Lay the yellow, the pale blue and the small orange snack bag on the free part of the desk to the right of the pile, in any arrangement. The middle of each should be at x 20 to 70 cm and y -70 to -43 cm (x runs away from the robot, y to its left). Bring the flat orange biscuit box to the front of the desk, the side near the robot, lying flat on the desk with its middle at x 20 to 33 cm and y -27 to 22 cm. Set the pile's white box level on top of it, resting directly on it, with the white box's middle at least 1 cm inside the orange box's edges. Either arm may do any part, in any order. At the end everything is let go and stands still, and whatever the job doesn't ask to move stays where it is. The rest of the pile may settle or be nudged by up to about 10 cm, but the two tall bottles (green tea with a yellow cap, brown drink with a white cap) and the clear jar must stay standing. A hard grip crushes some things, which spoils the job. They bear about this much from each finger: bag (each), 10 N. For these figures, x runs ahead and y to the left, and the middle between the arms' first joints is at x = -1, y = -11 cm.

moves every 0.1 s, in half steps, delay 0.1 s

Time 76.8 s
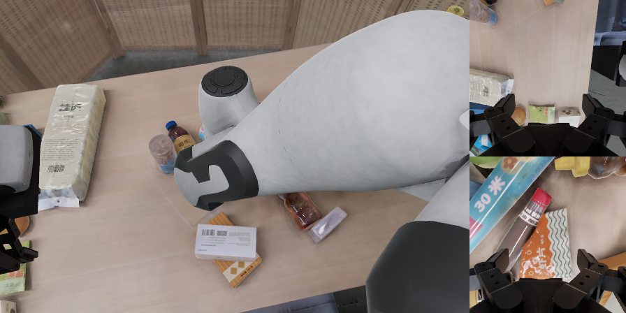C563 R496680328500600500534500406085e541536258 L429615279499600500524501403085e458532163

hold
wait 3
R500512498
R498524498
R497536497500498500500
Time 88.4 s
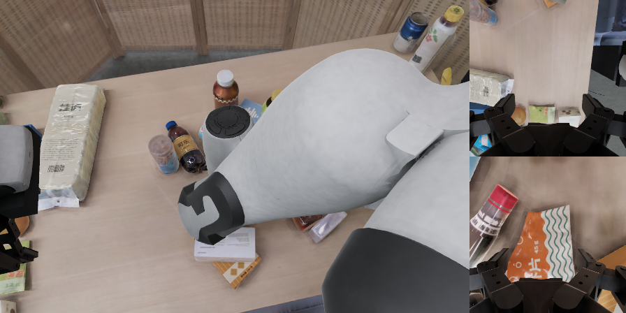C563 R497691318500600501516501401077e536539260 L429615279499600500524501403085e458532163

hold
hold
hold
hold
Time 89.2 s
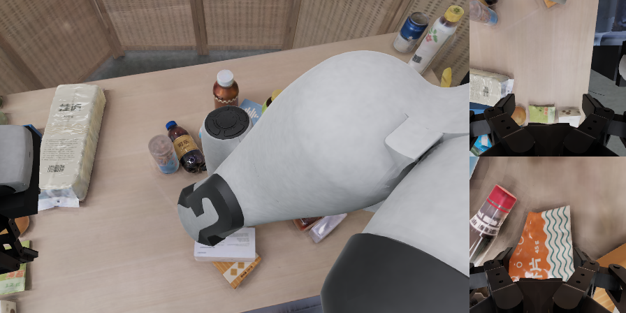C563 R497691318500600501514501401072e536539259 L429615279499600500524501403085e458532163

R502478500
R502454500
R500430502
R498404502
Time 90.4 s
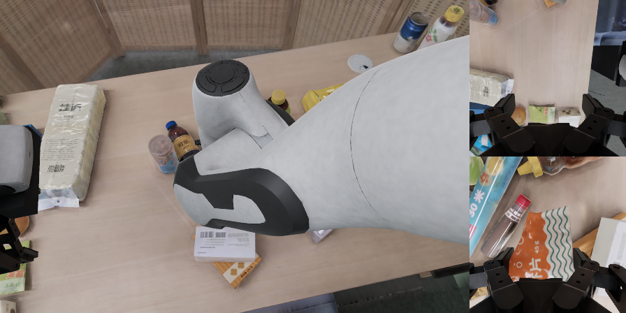C563 R497666318501600501514500401072e551528247 L429615279499600500524501403085e458532163

R500496498
R500496500
R500494500
R500494500
R500494500
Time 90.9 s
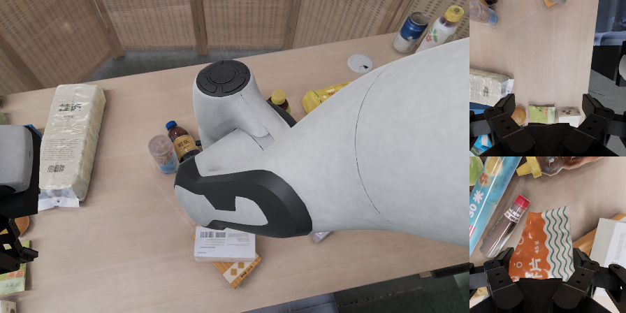C563 R497665318501600501514500401072e552528247 L429615279499600500524501403085e458532163

hold
hold
hold
hold
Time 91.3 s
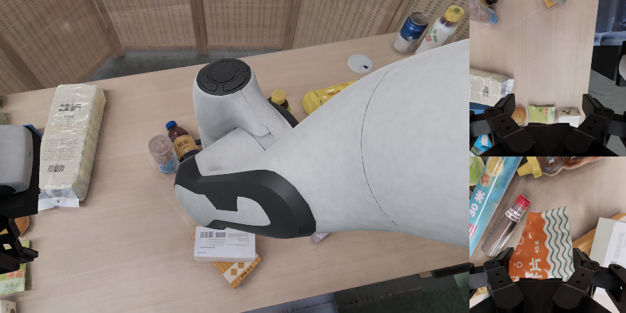C563 R497665318500600501515501401072e552528246 L429615279499600500524501403085e458532163

hold
R516500500
R533500497
R561498495
R581494494
R583492494
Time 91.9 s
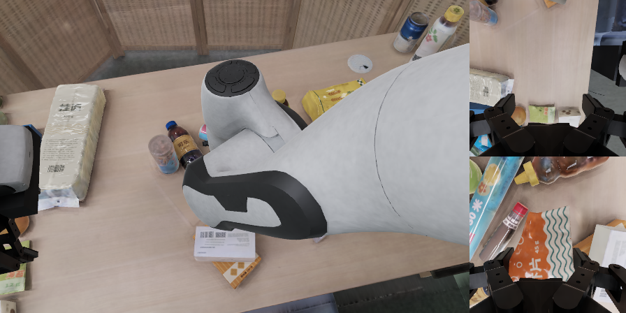C563 R500665317501600500514500401072e553528246 L429615279499600500524501403085e458532163

R592490494
R594490494
R597492495503498505500
R577494497503498505500
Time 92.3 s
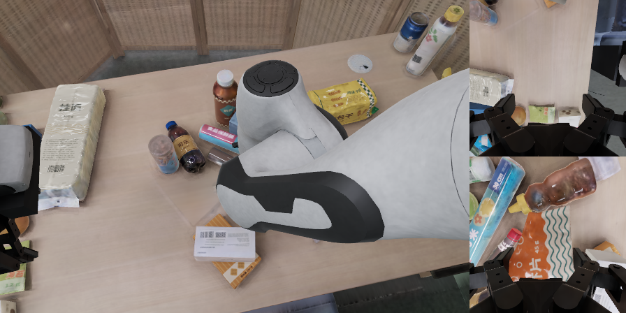C563 R515665316503600499513499401072e561526243 L429615279499600500524501403085e458532163

R576494499505498505500
R578496499505496505500
R588498501505496505500
R573500502507498506500
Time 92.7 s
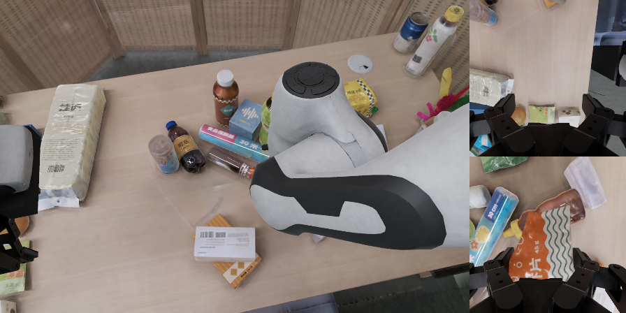C563 R525664314503600498513498401072e568524239 L429615279499600500524501403085e458532163

R577500503507498506500
R579502503507498506500
R590504502507498506500
R573502504507498506500
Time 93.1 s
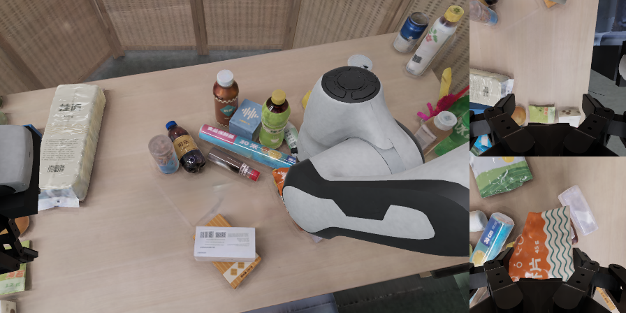C563 R539665313502600498513498401072e574524236 L429615279499600500524501403085e458532163

R577504505507498506500
R579504505507498504500
R591506506507498504500
R574506506507498504500
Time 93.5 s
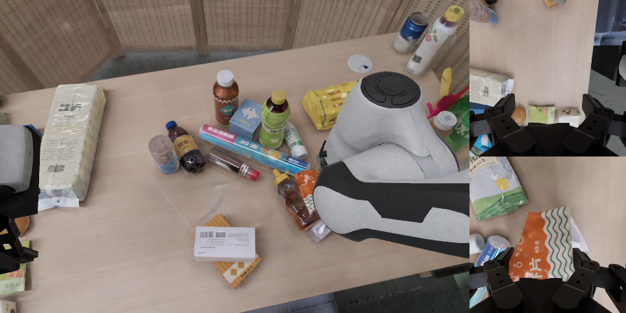C563 R551666312502600498513498401072e578524233 L429615279499600500524501403085e458532163

R579508505507498504500
R581510506507498504500
R591512506507498504500
R576510507505498503500
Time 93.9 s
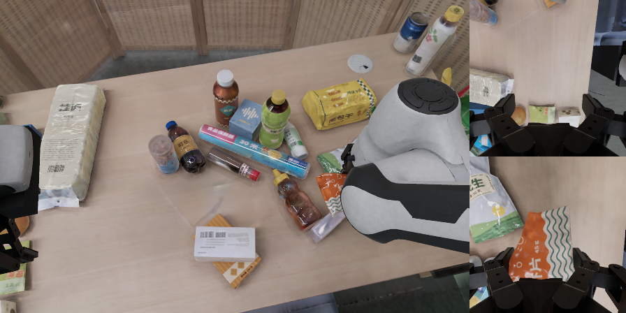C563 R562668311501600499512498401072e581524231 L429615279499600500524501403085e458532163

R580510508506498501500
R584510509508498502500
R594514509508498502500
R580512508508498502500
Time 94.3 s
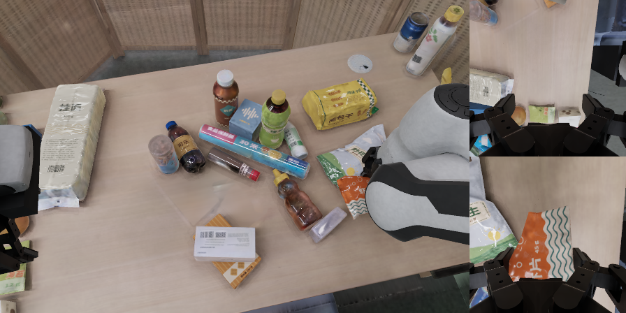C563 R573669311500600499512499401072e583524231 L429615279499600500524501403085e458532163

R582526508506498499500
R582538508507498497500
R588548509505498497500
R574542508
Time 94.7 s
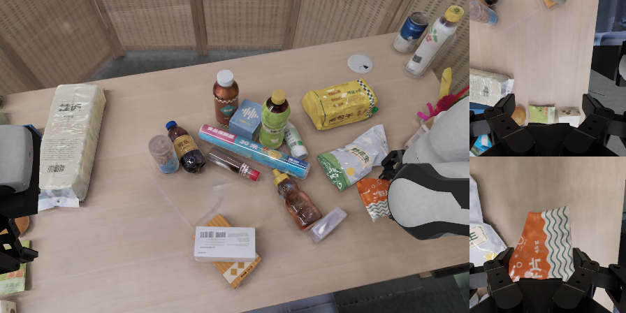C563 R584672310498600500512500401072e584525232 L429615279499600500524501403085e458532163

R553552512
R531556517503498495500
R520558519504498493500
R525556518503496488500
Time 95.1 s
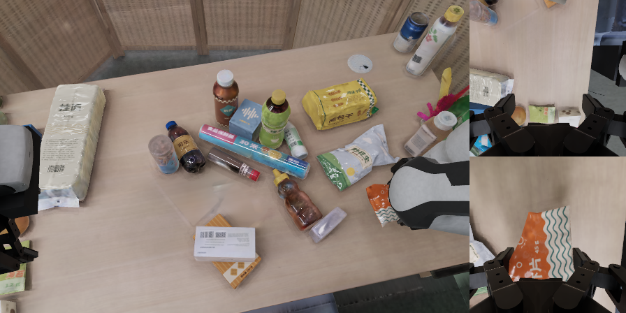C563 R589678309495600501511501401072e580525240 L429615279499600500524501403085e458532163

R529550517503496486500
R529542519503496486500
R529536519503496488500
R531528517502498490500
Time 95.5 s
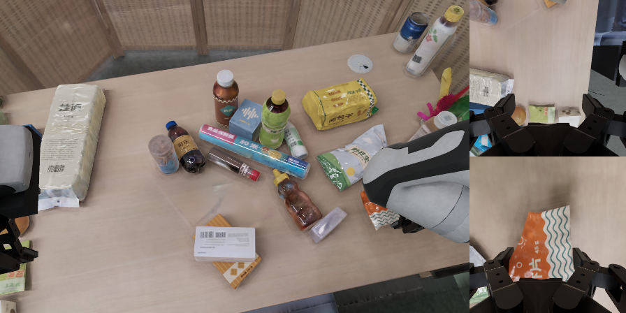C563 R588684309496600501512502401072e571527251 L429615279499600500524501403085e458532163

R531526517502498492500
R529526517502500492500
R527528518504500493500
R525524516504500493500
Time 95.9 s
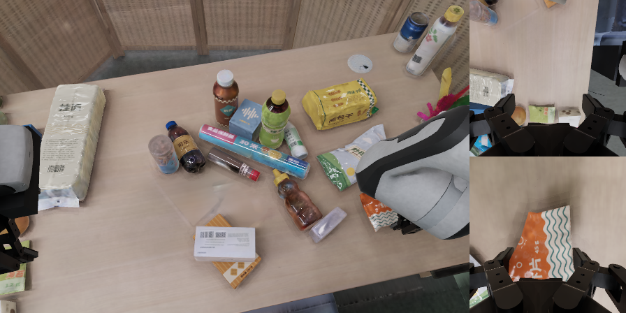C563 R589687309497600501513501401072e568529256 L429615279499600500524501403085e458532163

R523520515502500492500
R524516513501500494500
R521512515501500494500
R519510515503500495500
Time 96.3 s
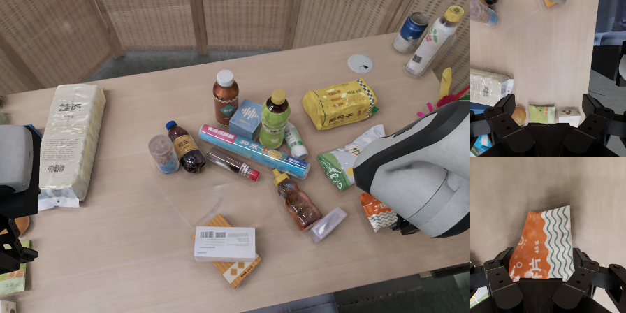C563 R590688309498600501513501401072e567530258 L429615279499600500524501403085e458532163

R519510515503500495500
R518510512
R515508507
R509506504
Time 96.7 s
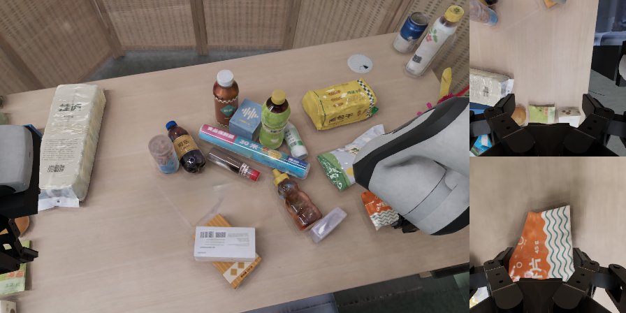C563 R591689311499600502513502401072e566531260 L429615279499600500524501403085e458532163

hold
hold
R496496499
R496496499
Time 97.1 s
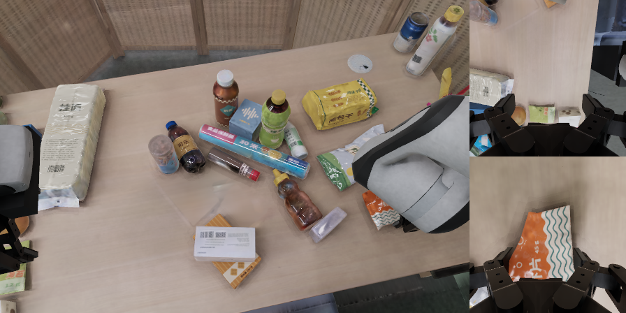C563 R592690311500600502513502401072e566532262 L429615279499600500524501403085e458532163

R496496499
R496496499
R496496499
R496496499
R496496499
R496496499
R496496499500500500513
R498498498500500500513
R499498496500500500509
R499500496
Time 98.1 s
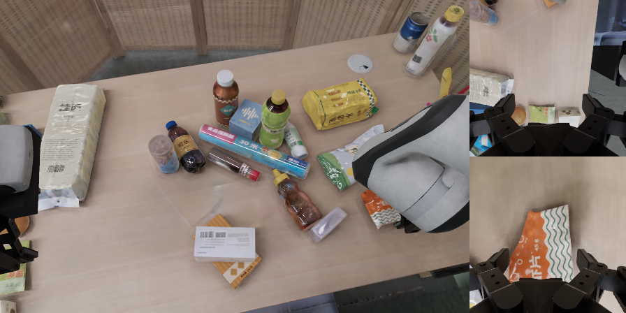C563 R592689312500600503513503401084e566531262 L429615279499600500524501403085e458532163

R499500494
R499500496
hold
hold
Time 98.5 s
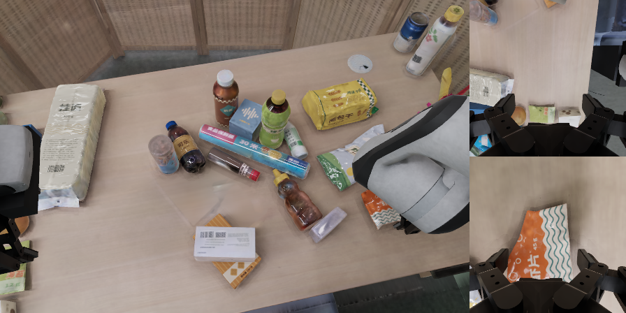C563 R592689311500600502513502401085e566531261 L429615279499600500524501403085e458532163

hold
hold
hold
hold
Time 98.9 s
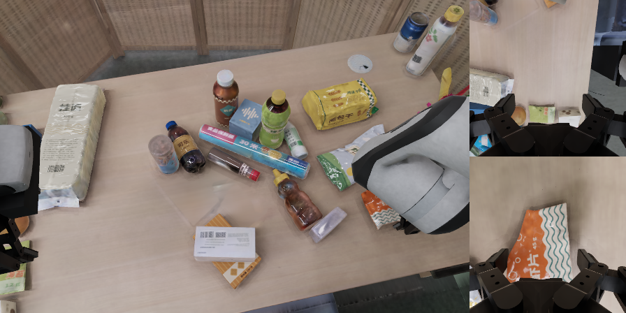C563 R592689311500600502513502401085e566531261 L429615279499600500524501403085e458532163

hold
hold
hold
R500490500
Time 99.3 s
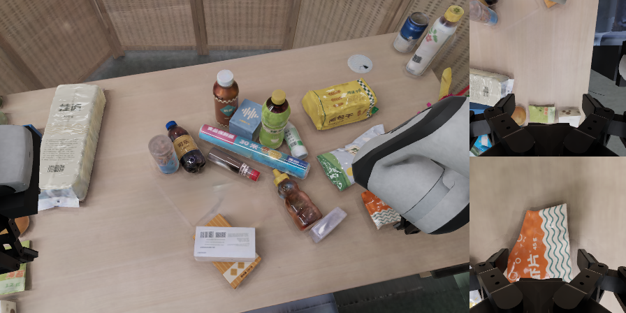C563 R592689311500600502513502401085e566531261 L429615279499600500524501403085e458532163

R500478500
R498460500
R495448497
R487430493499502506500
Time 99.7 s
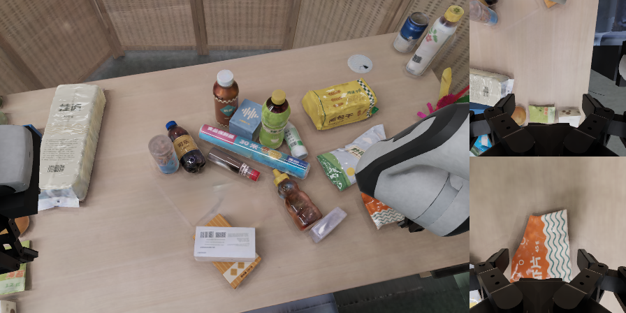C563 R594686312504600503514502401085e568530257 L429615279499600500524501403085e458532163

R482416490498502510500
R484408490498504510500e632478333
R490400492500504508500e621488326
R501408496503506507500
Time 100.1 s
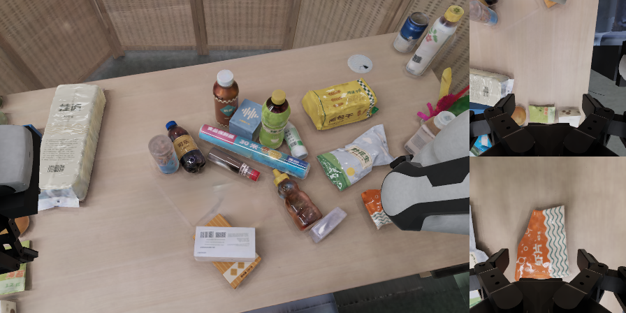C563 R591678311503600501516501401085e578526243 L429615279499600500524501403085e458532163

R508422500503506507500
R509450498
R507472495
R508488494
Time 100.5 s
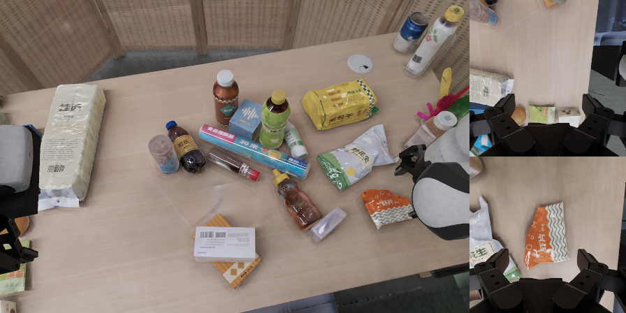C563 R591668312499600504513504401085e589525227 L429615279499600500524501403085e458532163

R512496492495500497500
R514496493495500497500
R516496493495502497500
R515496497
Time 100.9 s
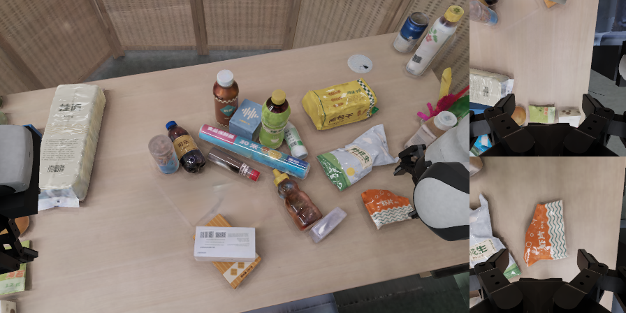C563 R590667311499600503513503401085e590526225 L429615279499600500524501403085e458532163

R512496501
R509496504
R505496505
R503498505
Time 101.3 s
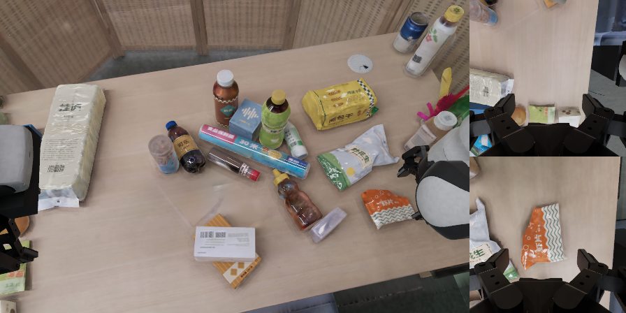C563 R592667311500600502513502401085e589526225 L429615279499600500524501403085e458532163

hold
hold
hold
hold
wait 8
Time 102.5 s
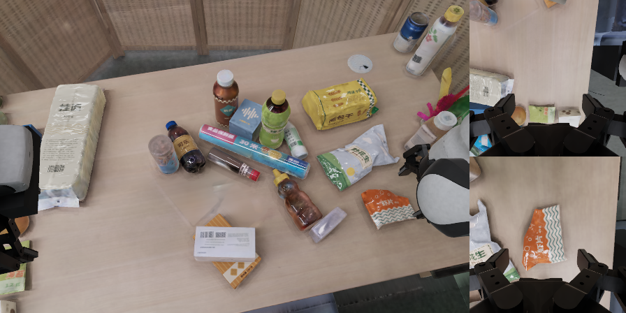C563 R592667311500600502512502401085e589526225 L429615279499600500524501403085e458532163

hold
hold
hold
hold
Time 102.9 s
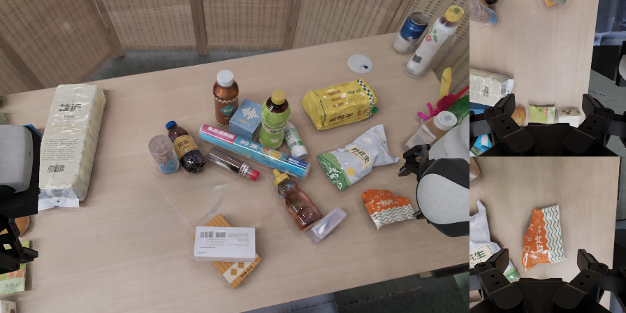C563 R592667311500600502512502401085e589525225 L429615279499600500524501403085e458532163

done
